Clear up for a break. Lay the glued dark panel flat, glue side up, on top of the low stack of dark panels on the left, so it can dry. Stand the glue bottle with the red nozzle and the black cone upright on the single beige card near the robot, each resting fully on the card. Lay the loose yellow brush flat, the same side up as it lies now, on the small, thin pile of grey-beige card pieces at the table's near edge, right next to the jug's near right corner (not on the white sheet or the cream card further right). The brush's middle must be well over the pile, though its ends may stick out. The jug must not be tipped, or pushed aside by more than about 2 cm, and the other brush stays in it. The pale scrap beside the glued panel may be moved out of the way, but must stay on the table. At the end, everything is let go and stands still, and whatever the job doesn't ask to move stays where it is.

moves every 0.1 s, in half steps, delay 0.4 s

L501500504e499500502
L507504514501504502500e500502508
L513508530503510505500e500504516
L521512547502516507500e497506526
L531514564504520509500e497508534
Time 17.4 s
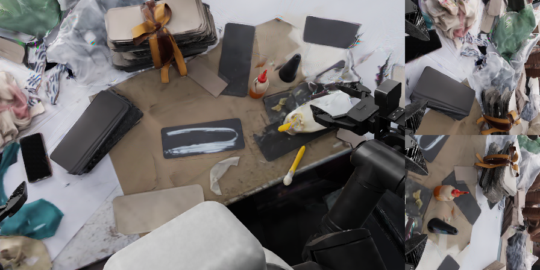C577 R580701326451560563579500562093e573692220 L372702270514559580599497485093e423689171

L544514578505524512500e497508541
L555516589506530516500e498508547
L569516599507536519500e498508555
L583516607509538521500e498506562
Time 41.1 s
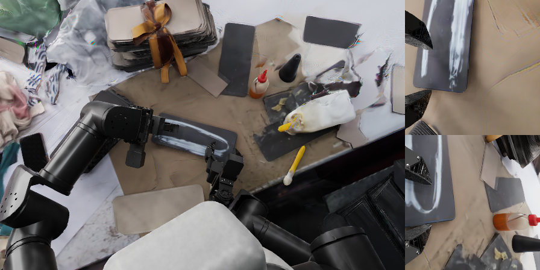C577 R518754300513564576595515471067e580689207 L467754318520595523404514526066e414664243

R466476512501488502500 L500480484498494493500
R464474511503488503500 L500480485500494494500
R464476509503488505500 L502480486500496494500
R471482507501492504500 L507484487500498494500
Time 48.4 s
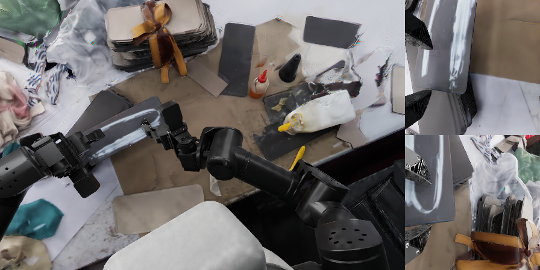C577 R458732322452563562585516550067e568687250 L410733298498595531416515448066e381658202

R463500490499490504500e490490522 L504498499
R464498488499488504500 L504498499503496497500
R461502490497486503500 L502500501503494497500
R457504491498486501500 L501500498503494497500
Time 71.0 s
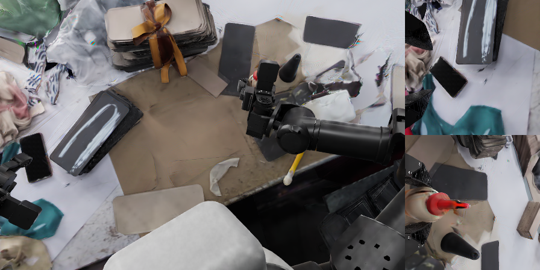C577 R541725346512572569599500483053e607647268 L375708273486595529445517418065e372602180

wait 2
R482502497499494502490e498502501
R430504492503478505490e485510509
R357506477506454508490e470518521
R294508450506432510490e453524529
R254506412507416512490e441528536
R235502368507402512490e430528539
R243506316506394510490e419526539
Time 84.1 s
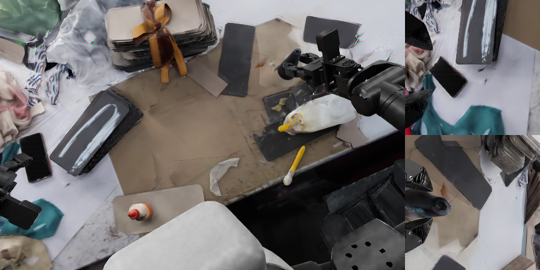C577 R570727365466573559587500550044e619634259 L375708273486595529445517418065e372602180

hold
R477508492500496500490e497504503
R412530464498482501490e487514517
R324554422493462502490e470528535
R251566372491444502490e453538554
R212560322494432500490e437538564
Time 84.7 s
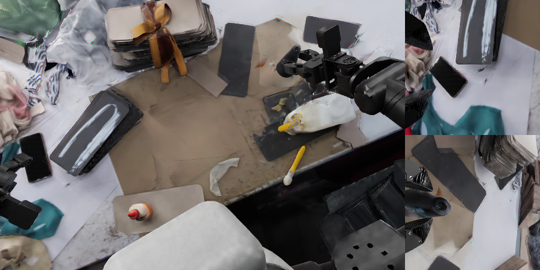C577 R568722365465572560586500551044e619632259 L375708273486595529445517418065e372602180

R322532376498456501490e460522541
R329520347498452501490e453518543
R299518281502432501490e431516558
R338506314498446506490e445514545
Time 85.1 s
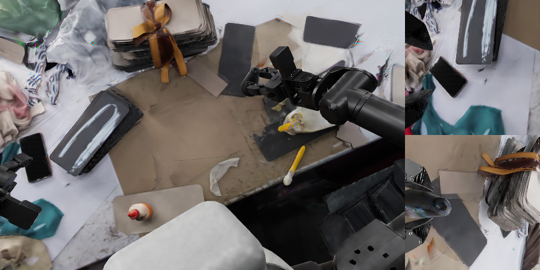C577 R530733346450574545568502573044e613636266 L375708273486595529445517418065e372602180

R392502316501450502490e446504539
R398498270506436500490e427498551
R420492309499450504490e443500537
R467494342502458501490e451494528
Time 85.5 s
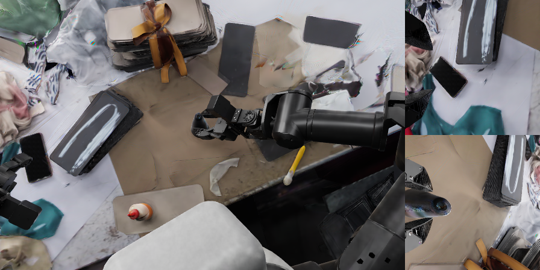C577 R491737310435573521534504594044e601641276 L375708273486595529445517418065e372602180

R481492329504452499490e442488532
R489486317499450502490e442488530
R506494398502472501490e466490518
R506498460500490500490e486496507
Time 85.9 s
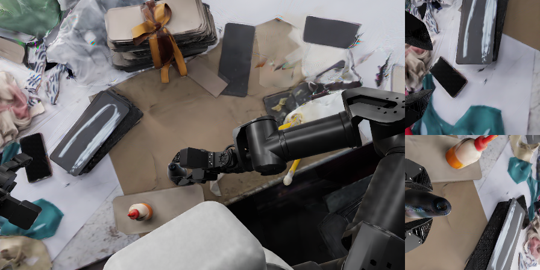C577 R474737274431572499500501600044e590641284 L375708273486595529445517418065e372602180

R502500492
R500500500
hold
hold
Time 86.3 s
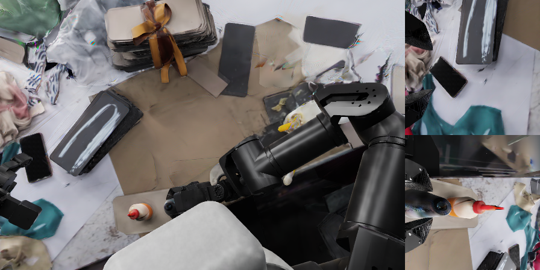C577 R473735247433572482475500597044e582639288 L375708273486595529445517418065e372602180

R500510500
R500522500
R501528498
R501528496
R501526496
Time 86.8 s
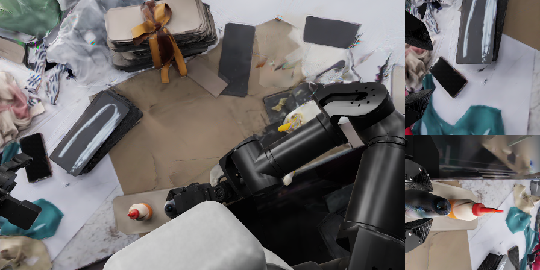C577 R473735246433572482474500597044e581639288 L375708273486595529445517418065e372602180

R501524496
R501520496
R501516496
R501510496500500500523
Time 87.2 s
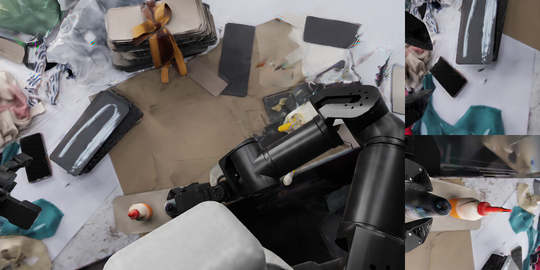C577 R473740247433572482474500597044e580642288 L375708273486595529445517418065e372602180

R501506496500500500523
R502504499501500498520
R500502500500500500509
hold
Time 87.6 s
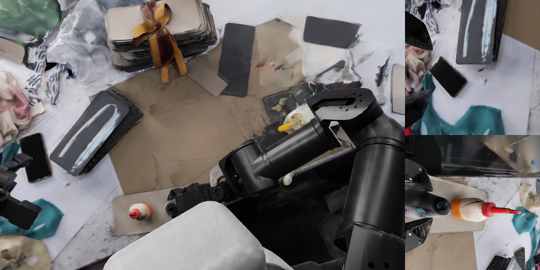C577 R473743246433572482474500597044e579644288 L375708273486595529445517418065e372602180

hold
hold
hold
R523476506
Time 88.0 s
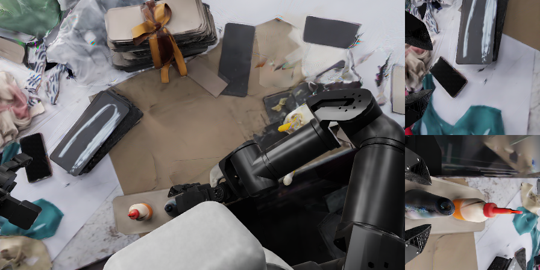C577 R473743246433572482474500597065e580644287 L375708273486595529445517418065e372602180

R546450512
R563428521
R572418523
R568414539502500501484
R559412551502500501484
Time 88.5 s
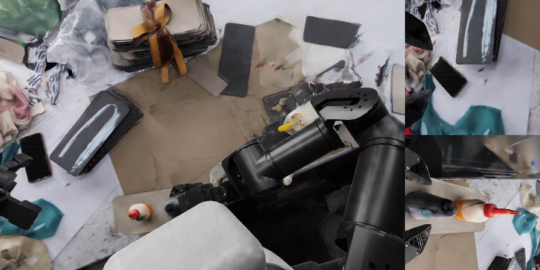C577 R476741247433572482474500597066e584641286 L375708273486595529445517418065e372602180

R529446539502502501488
R506480516502502501495
hold
hold
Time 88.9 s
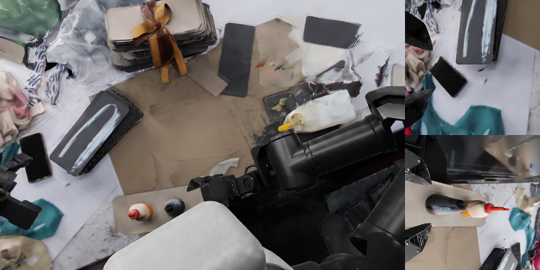C577 R491725252433572481473501596059e601628280 L375708273486595529445517418065e372602180

hold
hold
R498498501501500502500e503502497
R491494510503498505500e506506493
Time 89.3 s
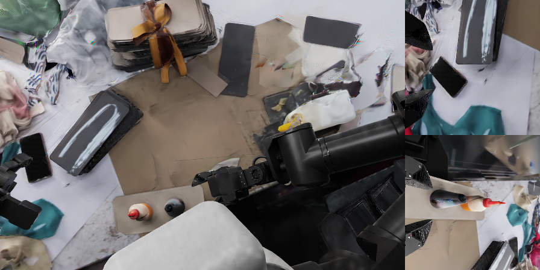C577 R493720255433572482474500596050e606623276 L375708273486595529445517418065e372602180

R487490519506494510500e511512489
R483488535510492515500e515516483
R489490543512492516500e520520478
R498492547517490515500e524520473
R511498551522486512500e527520468
R530510551523482506500e528520464
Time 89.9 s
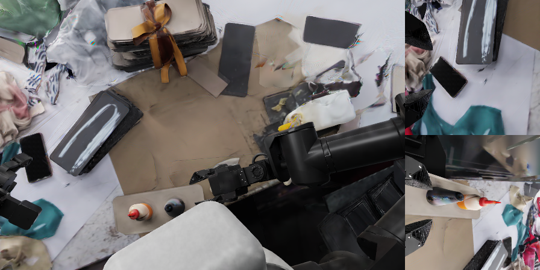C577 R491719257430569481470496595050e608625274 L375708273486595529445517418065e372602180

R551524551525480500500e529518460
R574536551527478493500e530512456
R599550547527476484500e531506454
R623562543527476476500e529500454
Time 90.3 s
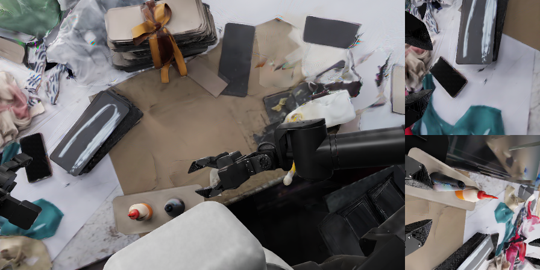C577 R492717266426565482461480590050e613628269 L375708273486595529445517418065e372602180

R646570537525476469500e529494454
R664570531522474462500e526488457
R679566529520476458500e523484461
R682556525516478457500e520482464
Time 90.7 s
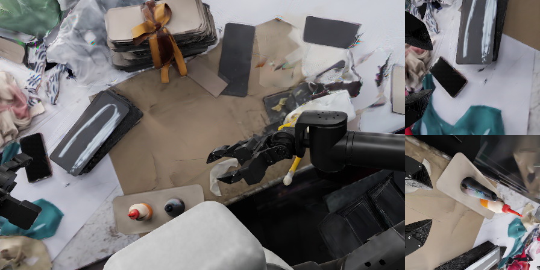C577 R509726275434573482443467576050e619630260 L375708273486595529445517418065e372602180

R679544520512480456500e516482469
R663532516509482459500e513482474
R638518512507486467500e510484480
R605510509505490474500e506486485
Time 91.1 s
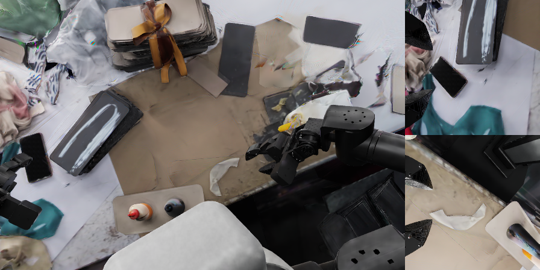C577 R543739280461591484422476557050e624628252 L375708273486595529445517418065e372602180

R562504506502494484500e504492491
R524500504502498494500e501496496
R505500503
hold
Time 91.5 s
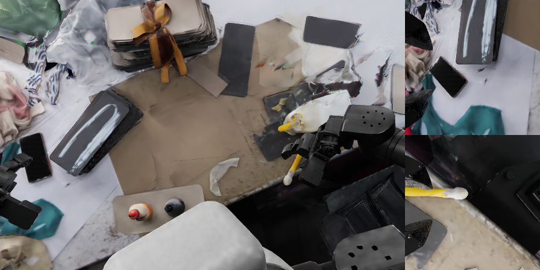C577 R575745283489599487411496546050e626625247 L375708273486595529445517418065e372602180

hold
hold
R498510501500502500493
R498518499500502500493
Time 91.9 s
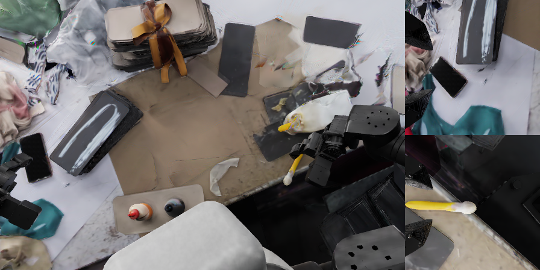C577 R580746283494599487410500545050e627624246 L375708273486595529445517418065e372602180

R497522497500502500494
R499522496
R497520495
R499518496
R499516496500502500500
R499516496
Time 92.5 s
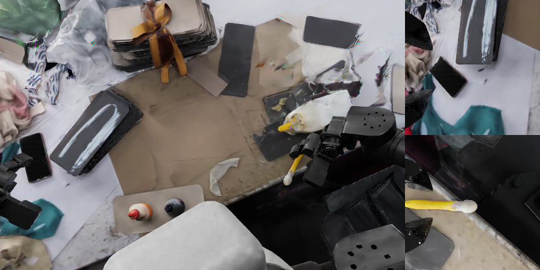C577 R580749284494599488411500546043e626626247 L375708273486595529445517418065e372602180

R499514496
R499510498
R500508500
R499510498
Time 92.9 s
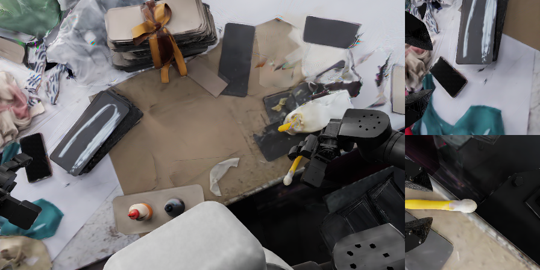C577 R579752283494599488412500547043e625627248 L375708273486595529445517418065e372602180

R501512498
R501512498
R501510498
R499510498
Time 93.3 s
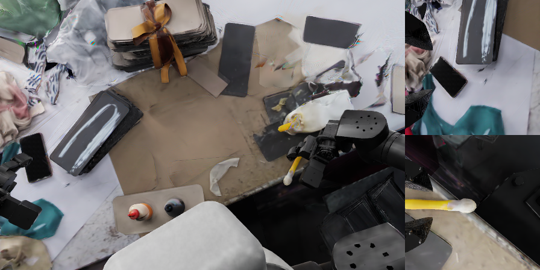C577 R579754283494599488412500547043e625628249 L375708273486595529445517418065e372602180

R501510498
R501510498
R501510498
R501512498
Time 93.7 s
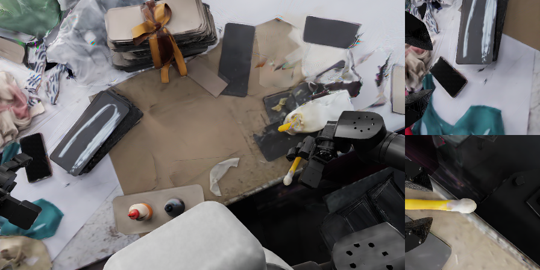C577 R579755283494599488412500547043e625629250 L375708273486595529445517418065e372602180

R501512498
R501508498
R501504498500502500460
R500502500500502500460
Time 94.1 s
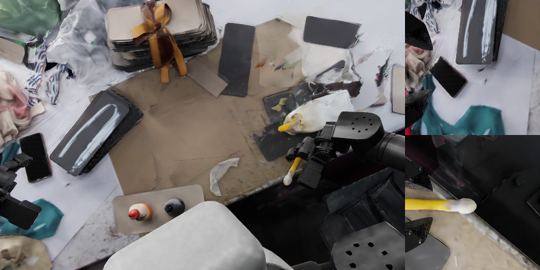C577 R579757283493599488412500547043e624630250 L375708273486595529445517418065e372602180

R499500498498500499468
R499500498498500499481
R498500499500500500481
R498500499500500500481
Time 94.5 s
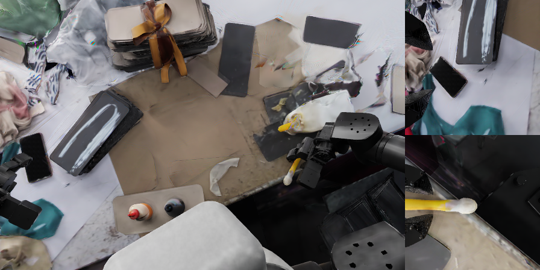C577 R579758283494599489412500547026e624630251 L375708273486595529445517418065e372602180

hold
hold
hold
hold
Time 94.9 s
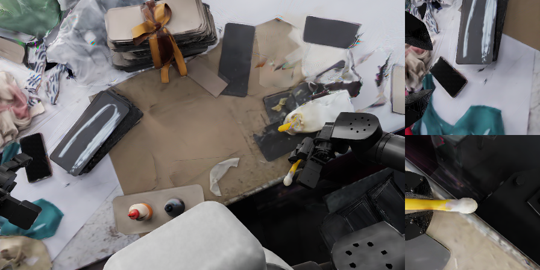C577 R579758283494599488412500547019e624630251 L375708273486595529445517418065e372602180

R505480503500504500490
R513460507500510500490
R531454523502522501490
R543460532502532501490
R551462534502536499490
R553462535501534498490
R551462534501534498490
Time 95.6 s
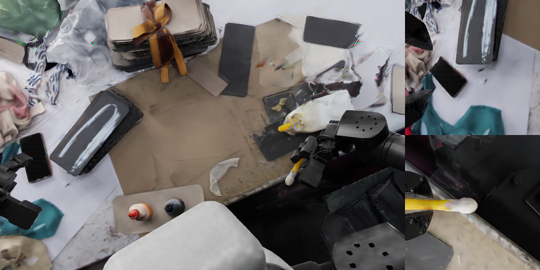C577 R580754283493599488415500552019e625628248 L375708273486595529445517418065e372602180

R552460537502536499490
R553460535502536499490
R555462535502534499490
R551462534502534499490
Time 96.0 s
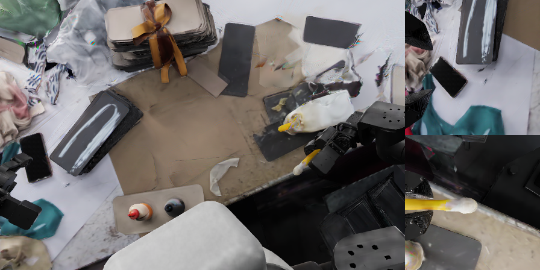C577 R589746289490599489430501571019e628622243 L375708273486595529445517418065e372602180

R553460533502536499490
R534474521502520499490
R516490510
R503498503
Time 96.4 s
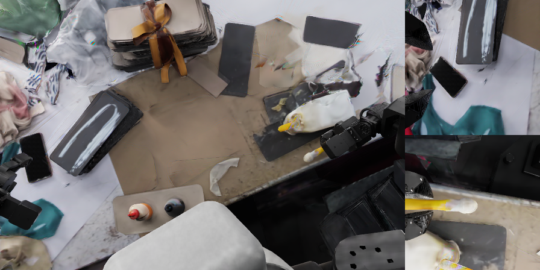C577 R599739295488599492450500587019e629618239 L375708273486595529445517418065e372602180

R503498503
R501498502
hold
hold
